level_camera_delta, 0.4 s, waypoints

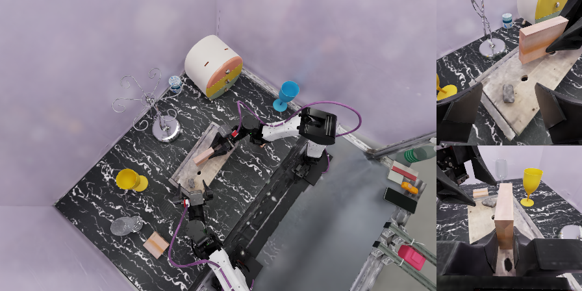R -25 866 217, -82 -6 -57, -57 -2 82, 21. L -92 864 96, -19 10 98, 98 6 19, 90. Camera 1056, 1 96 28, 100 -1 0

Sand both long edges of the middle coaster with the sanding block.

R503508501497503500479 L494495504513489497501
